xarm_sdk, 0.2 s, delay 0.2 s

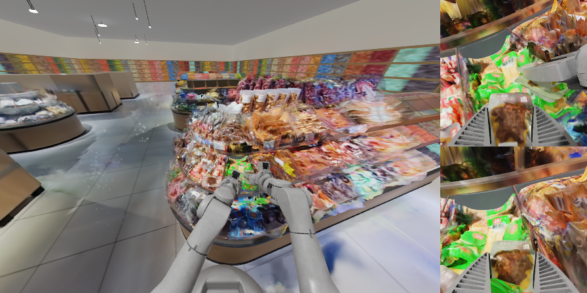R 616 -176 977, 82 7 -57, 0 -99 -13, 66. L 557 -68 981, 78 -26 -56, -43 -88 -19, 64. Base. Camera 53 25 1551, 84 -1 -55, 0 -100 1
right.set_servo_cartesian([616.2, -175.7, 977.2, -167.5, -54.3, -10.3])
right.set_gripper_position(468)
left.set_servo_cartesian([556.9, -68.3, 981.3, -161.1, -53.4, -41.7])
left.set_gripper_position(456)
base.move(0.0, 0.0, 0.0)

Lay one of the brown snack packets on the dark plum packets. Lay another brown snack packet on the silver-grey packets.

right.set_servo_cartesian([618.1, -176.5, 996.9, -167.4, -54.4, -10.2])
right.set_gripper_position(459)
left.set_servo_cartesian([556.1, -71.8, 1000.4, -161.0, -53.5, -41.7])
left.set_gripper_position(451)
